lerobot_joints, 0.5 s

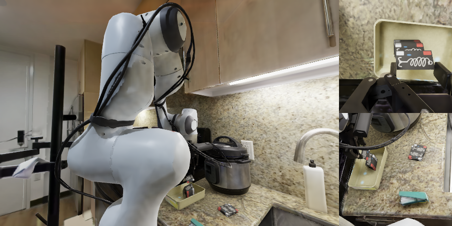R joints 38 2 -8 -142 7 144 -68, 408 254 119, -1 6 -100, -100 -8 1, 55. Camera -100 -287 404, 59 80 6, 81 -59 -4
{"j1.pos": 38.4, "j2.pos": 1.7, "j3.pos": -7.6, "j4.pos": -141.5, "j5.pos": 6.5, "j6.pos": 144.4, "j7.pos": -68.2, "grip.pos": 70}

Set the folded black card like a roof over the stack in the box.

{"j1.pos": 38.5, "j2.pos": 2.7, "j3.pos": -7.3, "j4.pos": -140.7, "j5.pos": 7.1, "j6.pos": 144.3, "j7.pos": -68.5, "grip.pos": 66}
